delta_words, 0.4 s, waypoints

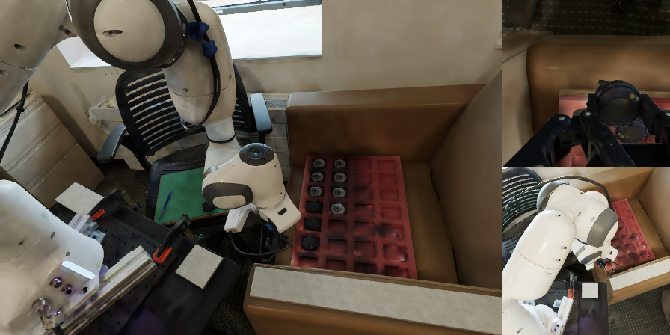R -62 748 436, 1 100 -1, 20 0 98, 46. Camera 545, -13 71 70, 98 19 0

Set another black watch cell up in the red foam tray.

R right 49 down 4 near 31 ccw 1 tipleft 1 close 40
